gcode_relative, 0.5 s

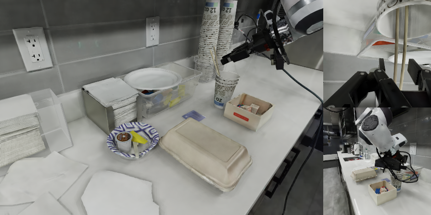R 583 -221 194, 79 14 -60, -17 99 0, 40. Camera 405 528 422, 44 -72 -53, -84 -54 4

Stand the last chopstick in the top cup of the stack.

G91 G1 X-51.5 Y-10.0 Z38.0 A0.2 B0.0 C-0.1 S39.6
